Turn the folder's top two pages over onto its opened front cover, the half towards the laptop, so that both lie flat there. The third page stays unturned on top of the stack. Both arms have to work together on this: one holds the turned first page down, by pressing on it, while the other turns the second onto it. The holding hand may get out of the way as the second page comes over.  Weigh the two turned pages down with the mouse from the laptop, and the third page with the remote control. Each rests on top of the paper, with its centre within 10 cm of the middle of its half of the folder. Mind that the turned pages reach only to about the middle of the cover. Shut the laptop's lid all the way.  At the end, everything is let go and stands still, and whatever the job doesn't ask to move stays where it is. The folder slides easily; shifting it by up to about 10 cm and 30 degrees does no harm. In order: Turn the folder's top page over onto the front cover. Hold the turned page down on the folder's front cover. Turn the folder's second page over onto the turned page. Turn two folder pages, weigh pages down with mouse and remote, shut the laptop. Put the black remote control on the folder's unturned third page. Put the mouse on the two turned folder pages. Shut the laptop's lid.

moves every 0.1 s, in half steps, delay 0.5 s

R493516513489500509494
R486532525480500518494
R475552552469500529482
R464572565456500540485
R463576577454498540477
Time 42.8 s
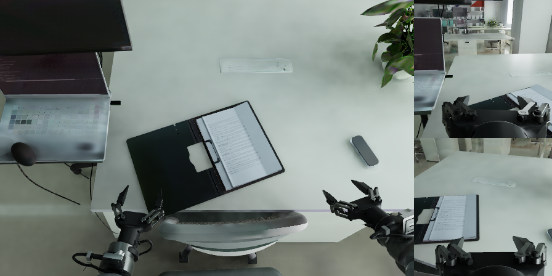C563 R589719327471559576594503534090e652634198 L458717325512527595599500488090e441696166

R465578577454498538484
R465584575452498540477
R463590571450496540484
R466594569450496538477
R464596567452498538485
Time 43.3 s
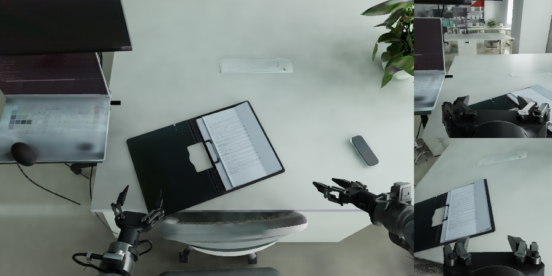C563 R583731336454567558589538527070e654633223 L458717325512527595599500488090e441696166

R469582553463498529485
R474570538472498518492
R484540519485500509495e435542554
R494524503
R498506498
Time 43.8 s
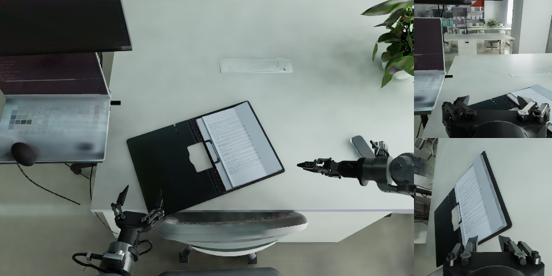C563 R574749354426561529563577500036e641634269 L458717325512527595599500488090e441696166

hold
hold
hold
R496508504
R491514507
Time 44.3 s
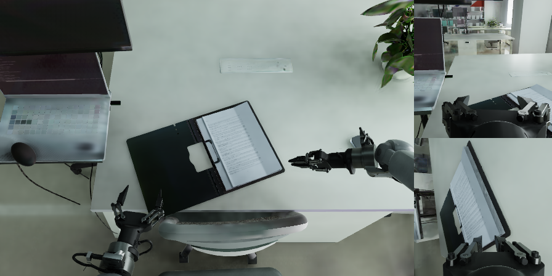C563 R570759360419555519554584487025e624647287 L458717325512527595599500488090e441696166

R485526513
R482534516
R481536512
R479534510
R479522506
R480516500e490510503
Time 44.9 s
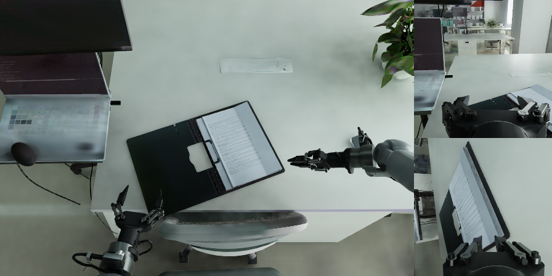C563 R569761362418555519553584487025e621649289 L458717325512527595599500488090e441696166

R482508502e500506498
R482506504
R480496502
R478484504
R481472508
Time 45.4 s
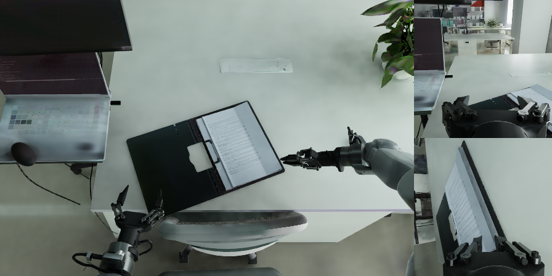C563 R564767365419555519553584487025e612655294 L458717325512527595599500488090e441696166

R489470509
R495482506
R500492504
hold
R504498502
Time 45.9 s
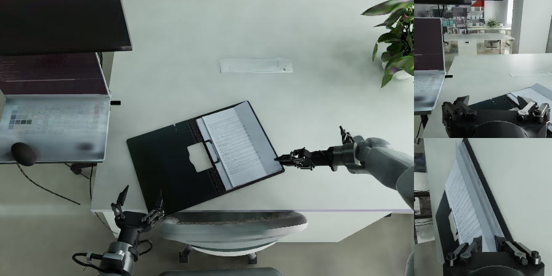C563 R559767366419555518554583487025e611654294 L458717325512527595599500488090e441696166

hold
hold
hold
hold
R492494495513492493500
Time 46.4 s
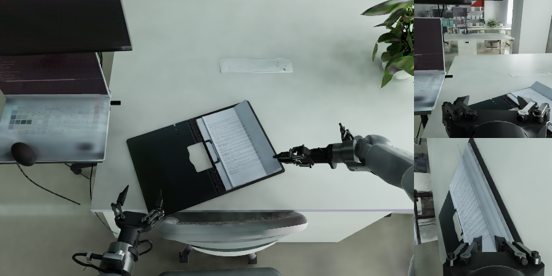C563 R558764366419555518554583487025e612650295 L458717325512527595599500488090e441696166

R485488491524484484500
R475478484530478481492
R471474483534476479492 Le476494502
R474476482530478481492 Le470492503
R475478484526482484500
R487486489513490491484
R495494491502496498485
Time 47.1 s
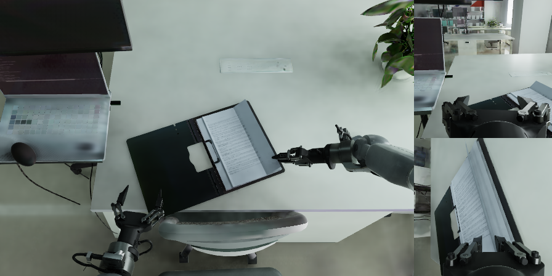C563 R557763366422559520561579502024e614645295 L458717325512527595599500488090e440696166

R502502496500500500493
R500504496
R500504496
R500504496
R487474491503500486500
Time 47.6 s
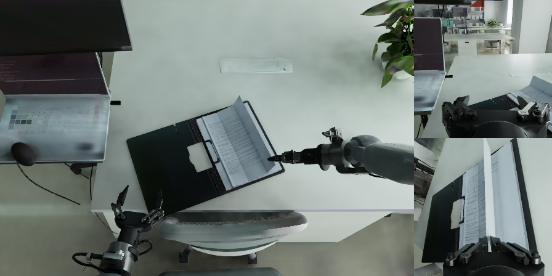C563 R552759363427565522568568527004e617633295 L458717325512527595599500488090e438696166

R473446485508500475500
R440406480515496469500
R424398475518496461500
R397404464518496459500 Le486496503
R383418459518496459500e434416514 Le484496503
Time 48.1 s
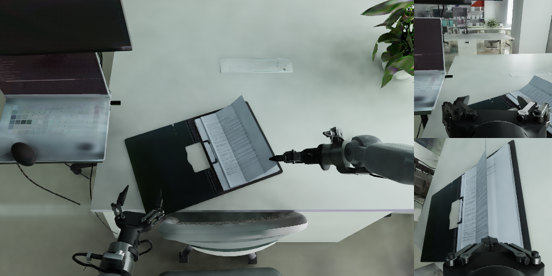C563 R552759363429567523570566527001e616630295 L458717325512527595599500488090e437695166

R374444454518494459500e407446532
R368464450518494461500
R366494448513494471500
R364516447508492481500
R382550453503494490500e422586545
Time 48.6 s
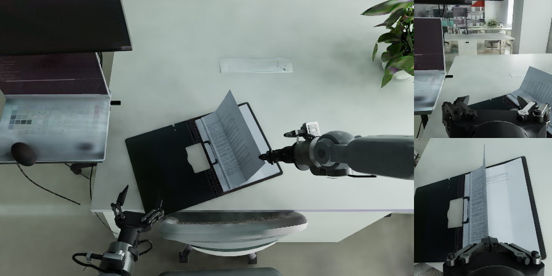C563 R538741357456584533589534532001e611606294 L458717325512527595599500488090e436695166

R399572459e450618540
R434570470496500502515
R471562483496502498512
R508542477498504496510e511560507
R512520459e532552503
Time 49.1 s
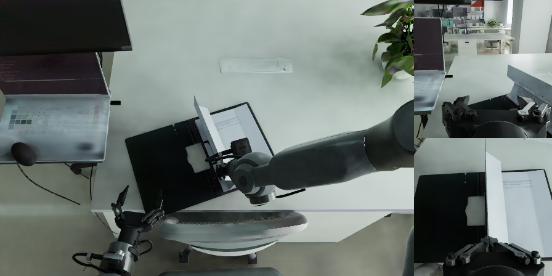C563 R509737346479588543593505536001e584602303 L458717325512527595599500488090e435695166

R516516435498500502506
R515512429500500500505
R554514463491504509500
R586512504484506523500e646514461
R626506546483514527500e685512437 L507518515492504501487
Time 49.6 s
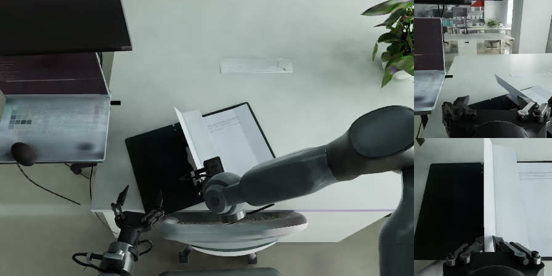C563 R497749339479588543593504537018e580620308 L458717325512527595599500488090e435695166

R634506550483518531500 L513538529486508505487
R638506555483520529500 L525562555477514508465
R639506559483518529500 L534584569467518509472
R631506562485518529500 L533586579465520511460e446542648
R629510562483518529500 L533588579465520511469e396502673
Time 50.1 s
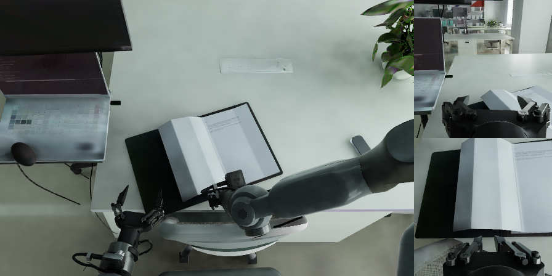C563 R507751331469588536592517536023e597625304 L458718325512529595599500487088e434696169

R625518562481518532500 L531590579467520511460
R630526568479520536500 L527594575467520513469
R630536572474520540500 L520586566471516513482e425426686
R623544578474520542500 L514576562477514514500e470442654
R598546567479518534500 L512556547485510509500
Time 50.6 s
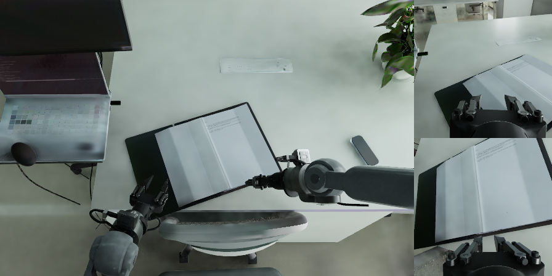C563 R535753341448581526585549520023e628627286 L466737340523554581596501473039e424703195

R574546551482514524500 L507540537489506505500
R534530525491506511500 L505522516494502503500e502486540
R512526505 L499504508e496488520
R494504499 L500498504
L500498504
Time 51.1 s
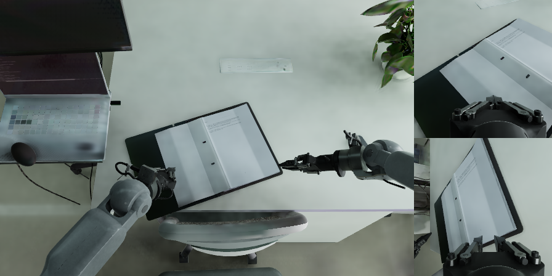C563 R563757357423560519561579495023e630639283 L474757356528574561591499459000e402690238

L500498504
L502496502
L502496502
hold
hold
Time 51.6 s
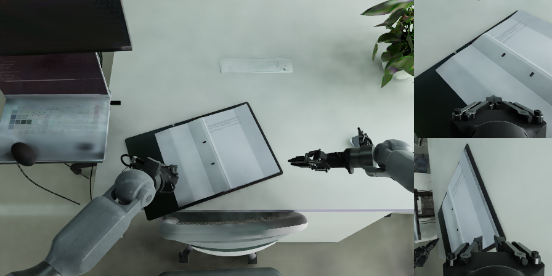C563 R570762362419555519554583488023e621649289 L475761359528577558590500457000e403688245

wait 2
R496506502 L498514502
R490514503 L496530504
R482526502 L490548503
R476532504 L488554503e496486522
R474532504e464526517 L488550501e494482524
R476528504e466522517 L484542503
R478522498 L488530501
R480512500 L496522498
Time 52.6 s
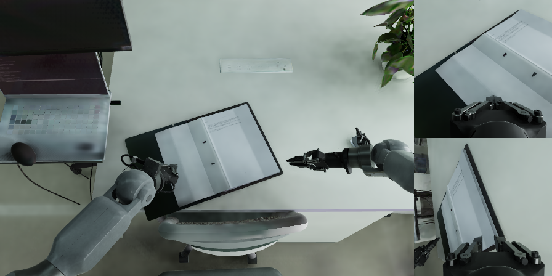C563 R568763362419555519554583488023e620650290 L475764360528576558590500457000e404688246

R482508500 L498516498e495486514
R482506502 L498514498e493484515
R480494502 L492510497
R478484502 L490510495
R481474506 L490510495
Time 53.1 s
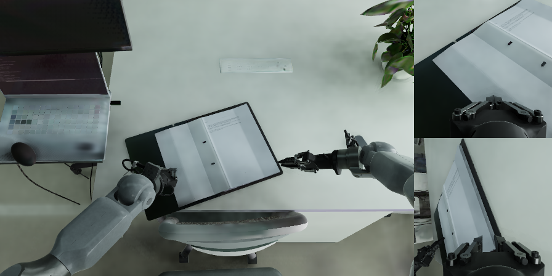C563 R563769364419555519554583488023e614655292 L473773361528577558590500457000e404687249

R491474507 L490510495e491484511
R498484504 L490510495e491484511
R502492502 L490510495
L492508495
L492508495
